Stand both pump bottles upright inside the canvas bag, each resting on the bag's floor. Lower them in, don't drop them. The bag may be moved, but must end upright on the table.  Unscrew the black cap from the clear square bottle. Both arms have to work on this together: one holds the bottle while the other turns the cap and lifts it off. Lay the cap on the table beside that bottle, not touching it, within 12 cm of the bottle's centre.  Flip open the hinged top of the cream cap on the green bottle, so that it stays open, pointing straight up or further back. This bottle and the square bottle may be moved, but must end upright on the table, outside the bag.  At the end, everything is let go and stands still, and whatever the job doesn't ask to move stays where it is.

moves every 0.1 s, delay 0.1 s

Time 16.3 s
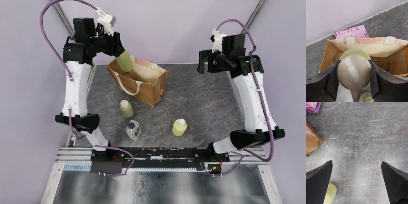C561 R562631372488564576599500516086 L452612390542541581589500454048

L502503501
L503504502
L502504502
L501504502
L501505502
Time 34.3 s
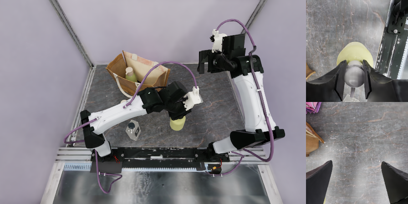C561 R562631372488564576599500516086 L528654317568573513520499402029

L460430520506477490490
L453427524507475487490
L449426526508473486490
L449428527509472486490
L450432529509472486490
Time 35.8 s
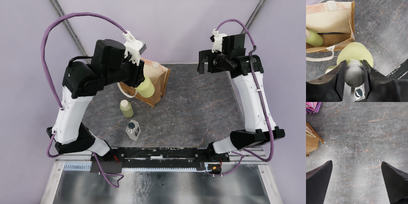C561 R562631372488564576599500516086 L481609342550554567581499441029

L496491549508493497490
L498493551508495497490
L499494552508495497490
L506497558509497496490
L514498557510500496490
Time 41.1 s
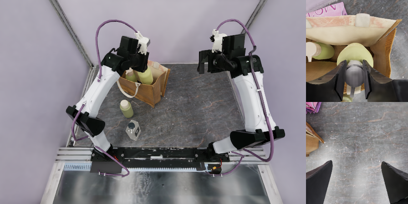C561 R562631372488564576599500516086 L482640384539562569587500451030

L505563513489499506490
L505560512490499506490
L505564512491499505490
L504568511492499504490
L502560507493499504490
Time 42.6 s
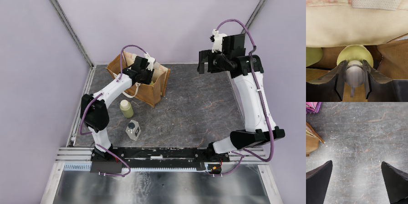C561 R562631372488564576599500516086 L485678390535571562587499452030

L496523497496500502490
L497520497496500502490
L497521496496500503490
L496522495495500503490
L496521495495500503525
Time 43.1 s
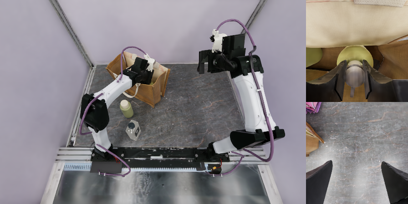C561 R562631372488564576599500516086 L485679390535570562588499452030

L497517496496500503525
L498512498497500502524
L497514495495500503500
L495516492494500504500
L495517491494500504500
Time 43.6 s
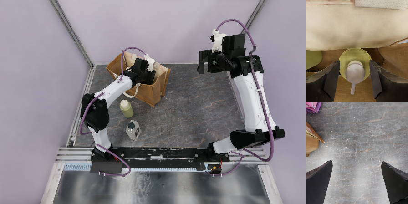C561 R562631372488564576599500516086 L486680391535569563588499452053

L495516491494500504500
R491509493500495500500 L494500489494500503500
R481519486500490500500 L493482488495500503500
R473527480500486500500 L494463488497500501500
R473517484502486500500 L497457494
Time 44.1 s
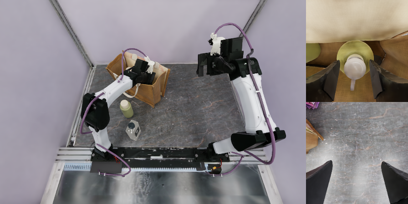C561 R561636370486567573598500518086 L484682388533574558587500452053

R470512487505484501495 L497450493503500498500
R470514488506484501495 L495448488503500498500
R466522484504482501500 L494439485504500498500
R471516487504484501500 L496440487506500497500
R471514489505484502500 L496436483508500496500
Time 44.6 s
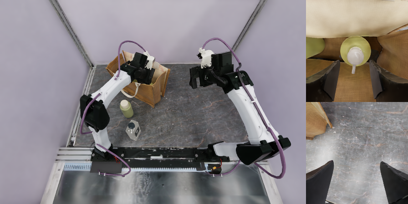C561 R551646362474568569594500535082 L483672386532576557587500452053

R470516488505484502500 L495437477509500495500
R466522483504482502500 L496435474510499494500
R470516486503484502500 L496441478510499494500
R470516487504484502495 L498442474509499494500
R469517486504483502495 L498446470508499495500
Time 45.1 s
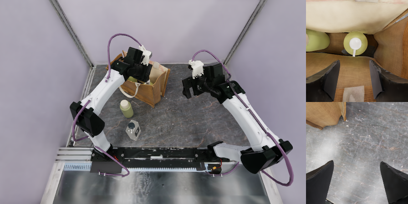C561 R542655355462567564586501550081 L480657381534571561587500451053

R465524481503481502500 L497447465507498496500
R471517485503484502500 L498454471507498496500
R473515487504484503500 L495459465505497497500
R473515486504484504500 L492467460502496498500
R469520481504481504500 L489472451499495499500
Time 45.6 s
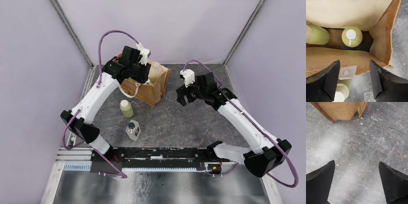C561 R534663350452567557577501564077 L479647371535569563587501451053

R474514485503484504500 L490477460499496499500
R475512486504484504500 L488482458498495500500
R476511486504484505500 L487489456496495501500
R473517481504481505500 L487494449494495502500
R477513483503484505500 L488495457495495502500
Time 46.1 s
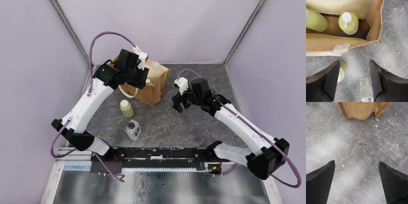C561 R526671344441565548565502576077 L477642357533572561588500453053

R477511484504483506500 L485499457494494502500
R478509485504483507500 L484504457492494503500
R476512481504480508500 L483510451490494504500
R480509484504484506500 L486506460493495503500
R480508483504483507500 L485509461492495504500
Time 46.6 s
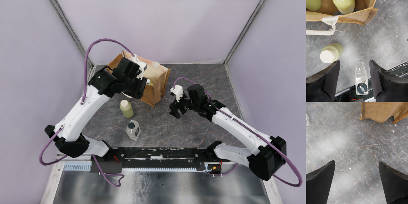C561 R521678338432562538552504586077 L474645342528579554589499455053

R479507483504482508500 L485512461491494504500
R479511480504480508500 L484519456489495505500
R482509482503483507500 L486515463491495504500
R481509481503482507500 L485514463492495504505
R480510481503482508500 L485514462492495504505
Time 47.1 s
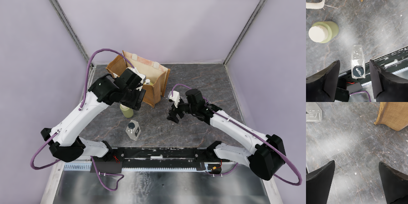C561 R516683333423557528537505593077 L470651329521587544590499457054

R479514478503480508500 L484520457490495505500
R482514480501483506500 L485515464491495504500
R482514480501482506500 L485516464491495504500
R481513480502482507500 L486517462490495504500
R480516477502480508500 L485522455488496505500
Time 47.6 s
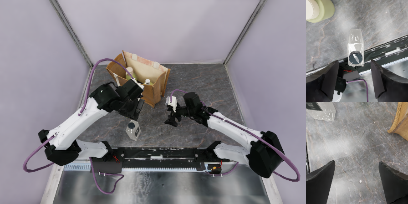C561 R511687328416552516522505597077 L466658317515593534592500460058

R484515479501482507500 L487516462490496504500
R480516477502479508500 L490507475494496502500
R475518474502476510500 L494501486497496500500
R467524471502473512500 L495499491499497500500
R463526470500472514500 L495499491
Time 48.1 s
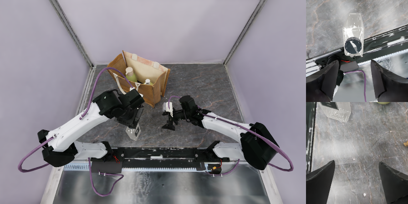C561 R505694322411546500502505600077 L464663309510596526593501462058

R469516478501478513500 L495498492
R467510483501480515500 L495498492
R465507485502481516500 L495498494
R462509486500481516500 L496499496
R470503488500485513500 L498500498
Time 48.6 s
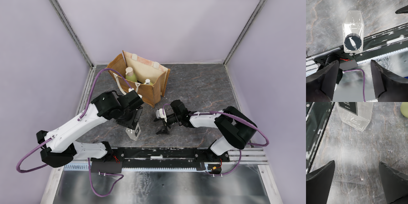C561 R494705316409536479480507598077 L463663307510596525593500463058

R472494493501487513500
R474490495501489513500
R475495494499489511500
R479500491498489508500
R483499491497490507500
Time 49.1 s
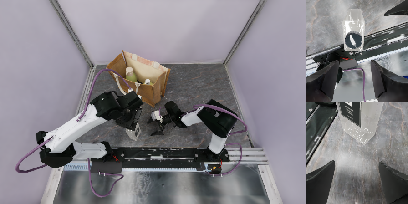C561 R485708316409527469469503595077 L463663306510596525593500464058

R485496492498491507500
R486497492498492506500
R488499491497492505500
R488500491497492504500
R489500491497493504500
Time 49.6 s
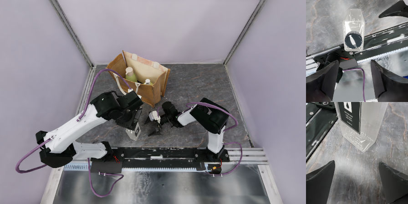C561 R481709315409522464463501593077 L463663306510596525593500464058

R493499491497494503500
R495498491497495502500
R497497492497495502500
R497498493497495501500
R497498492497495501500
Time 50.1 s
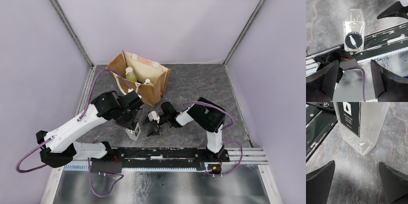C561 R479710315410520462462501592077 L463663306509596525593500464058

R497499493497496501500
R499501493497497500500
R500501494498498500500
R500500497
hold
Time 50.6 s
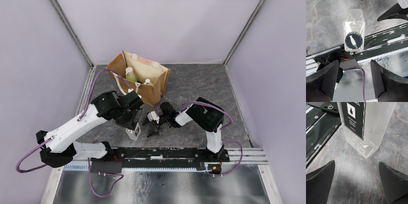C561 R479709313411518459459503591077 L463663307509596525593501464058

hold
hold
hold
hold
L501508504492500502500
L502515507484500504500
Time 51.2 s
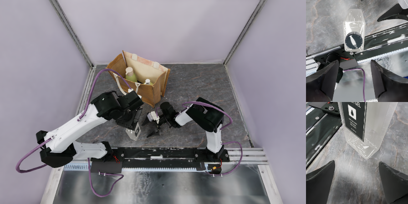C561 R478709313411518458458503591077 L463663307509596525593501464058

L503522507479500506500
L503523505478501505500
L503519498483503502500
L501517495487503500500
L500518494491503499500
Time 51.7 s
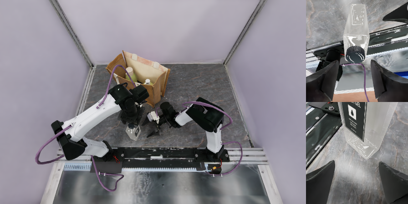C561 R478709313411518458458503591077 L463672311499600506594503466058

L500520495493502499500
L502514497495501499500
L502507498496501498500
L503502499497500497500
L501500498497500497500
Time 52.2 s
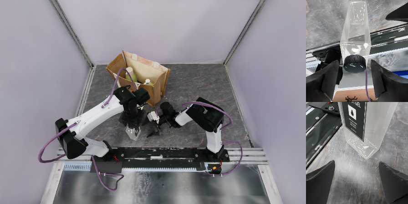C561 R478709313411518458458503591077 L463677310497600502593503464058

L500500497497500498460
L500500497497500498460
L500500497497500499460
L500500497498500499467
L500500497498500499467
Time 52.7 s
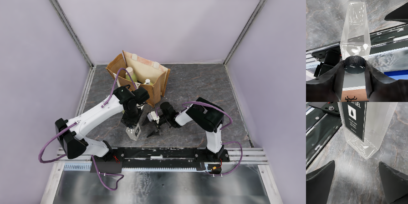C561 R478709313411518458458503591077 L463677310499600501593502464034

L500500497498500499467
L500494496498501499490
L500487496498502500490
L500486495499509500490
L499485494499515499490
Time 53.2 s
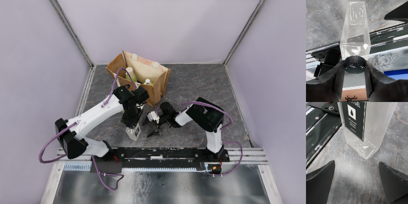C561 R478709313411518459458503591077 L463677310499600500593501463034

L498486494500522499490
L497486493501526499490
L497486493501529499490
L496487493502530499490
L495487493502530499490
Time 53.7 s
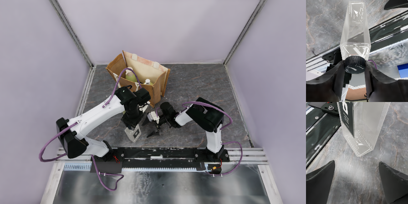C561 R478709313411518459458503591077 L463677308499600497582499442034

L494487493502530499490
L494487493502529499490
L492487493502529499490
L492490493503525499490
L491493493503521500490
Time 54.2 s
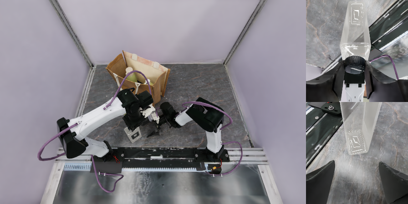C561 R478709313411518459458503591077 L463677307499600497558498419034

L491497494502514500490
L493499496503508500490
L494501498503505500490
L496501498502503500490
L497501499502503501490
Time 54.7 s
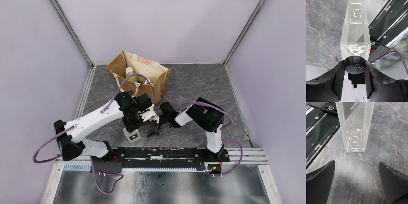C561 R478709313411518459458503591077 L462677305500600498547498412034

L497500499502502502490
L497500499501502502490
L497500499501502502490
L497500499501502502490
L497500499
L497500500
L497500501
L497500501
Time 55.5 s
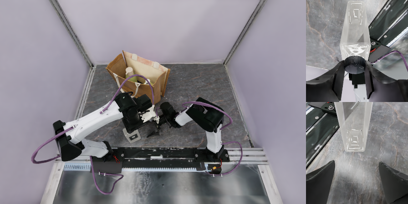C561 R478709313411518459458503591077 L462677305500600498546498411034

L498500501
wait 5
R488496493499500502500
R477492486498500504500
R477492487498500504500
R474491489498501505500
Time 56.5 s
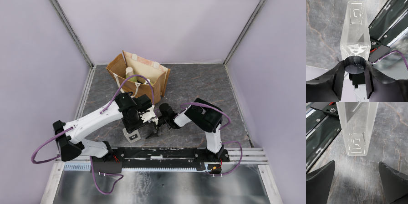C561 R476709310411517457457503590077 L461677305500600498545498411034

R474489497498502506500
R472488499499503507500
R472487499499502508500
R475486501500502508500
R478486503500503507500
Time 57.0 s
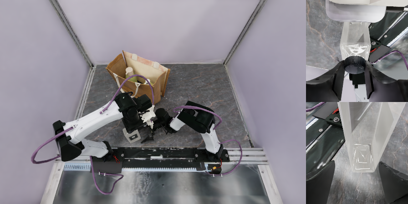C561 R469710304411513456456505590077 L461677305500600498545498411034

R480487504500503507500
R482488503500502506500
R485489505500502505500
R485489505501502505500
R485489504501502505500
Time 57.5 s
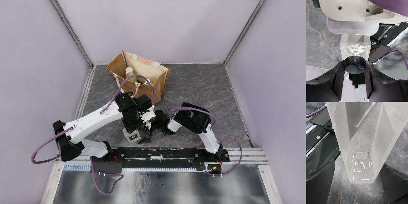C561 R465710303411510456457505590077 L461677305500600498545498411034

R484490503501502505500
R487491503500501504500
R490491505500502504500
R491490507501502504500
R492490507501502504500
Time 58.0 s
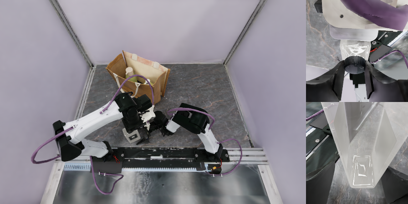C561 R463709302410508456457505590077 L461677305500600498545499411034

R492491507501502504500
R493492506501501503500
R496495504501501502460
R498498502500500501460
R500499501500500500460
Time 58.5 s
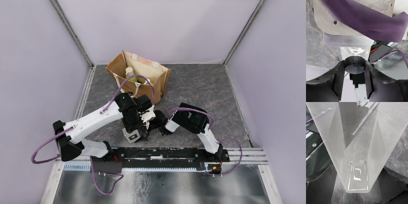C561 R461707304409506458458502591056 L461677305500600498545499411034

R501500499500499500460
R501500499500499500460
R501500499500499500460
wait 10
R501500498
hold
hold
L500500500500476500490
L500500500500452500490
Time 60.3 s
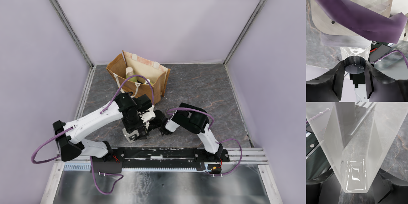C561 R460707304409506459459502591045 L461677305500600498546499411034

L501500500500431500490
L501500500500418500490
L501500500501414500490
L502500499501413500490
L502500499502412499490
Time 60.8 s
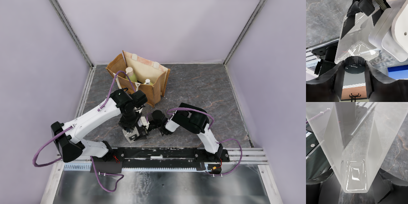C561 R460707304409506458458502591045 L461677305499600498595500469034

L503500500501411499490
L503500500501410499490
L503500501500410499490
L503494502501433497490
L503489503501456495490
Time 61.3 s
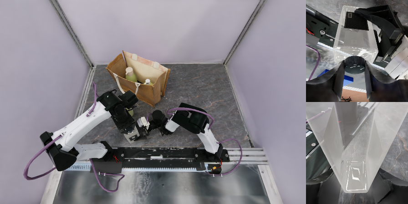C561 R461707304410506457457501590045 L460676304501600501578499563034

L504483504502476494490
L504476503504487492490
R500500502 L505476503504493492490
R500500502 L505479503504496492490
R500500502 L505485502503497493490
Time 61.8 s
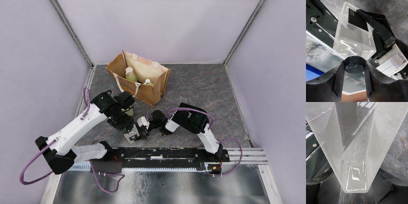C561 R461707303410506457457503590045 L460673305502600503558497582034

L505489502502498494490
L505489502502498494490
L505489502502498494490
L505490501502499494490
L505492500501499495490
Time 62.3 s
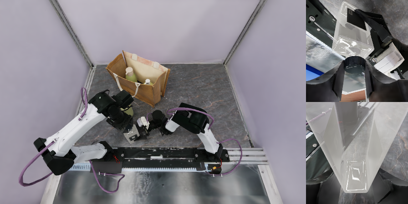C561 R461707303410506457457503590045 L460671306503600504556494583034

L504496499500500497490
L503499500
hold
hold
hold
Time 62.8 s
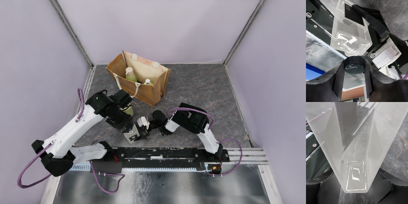C561 R461707303410505457457503590045 L461670305507600505555492583034

hold
hold
hold
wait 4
L487501508501500501490
L474501516501499501490
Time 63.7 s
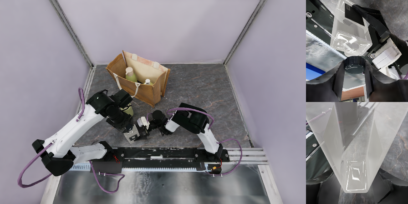C561 R461707303410505457457503590045 L461670305507600505555493583034

L463502521502499502490
L469501514502503502490
L471507511501507502490
L469513511501507502490
L470515511500506502490
